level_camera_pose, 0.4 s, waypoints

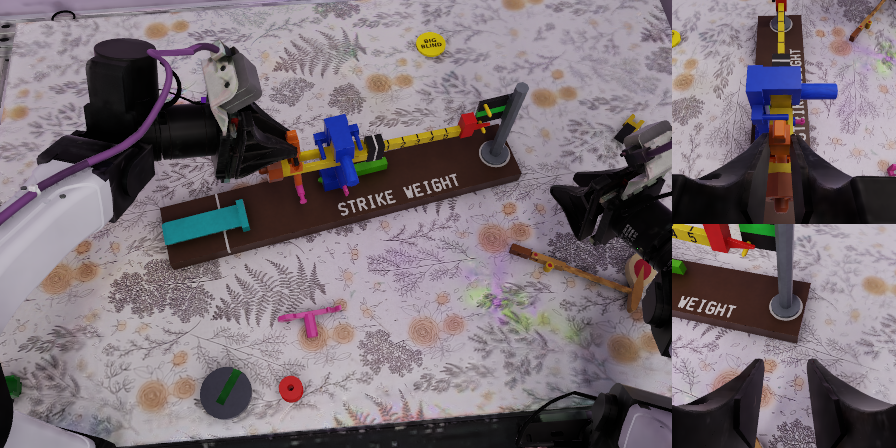R 288 686 373, -48 23 84, 87 0 50, 34. L -65 621 396, 93 26 25, 26 1 -97, 14. Camera 813, -1 91 42, 100 1 0
R572671343452523584587500550034 L484655349593526525526501403014

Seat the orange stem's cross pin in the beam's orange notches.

L483659349593527526527500404000
